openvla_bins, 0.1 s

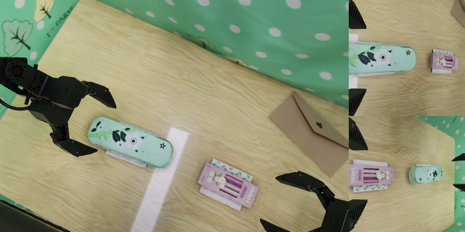R 200 176 612, -64 -11 76, 43 -88 23, 87. L -157 31 670, 50 39 78, -35 91 -23, 100. Camera 765, 0 -25 -97

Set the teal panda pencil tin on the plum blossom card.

done
